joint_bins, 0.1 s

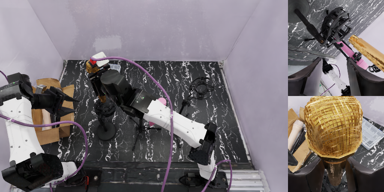R joints 62 114 122 -19 19 8, 321 193 366, 72 66 -20, 67 -74 -6, 34. L joints 27 80 90 -87 37 -36, 252 300 278, 43 -45 -78, 71 -37 60, 43. Camera -82 4 899, 53 0 -85, 1 -100 1

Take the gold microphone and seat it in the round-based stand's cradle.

128 128 128 128 128 128 0 126 126 128 129 126 130 124
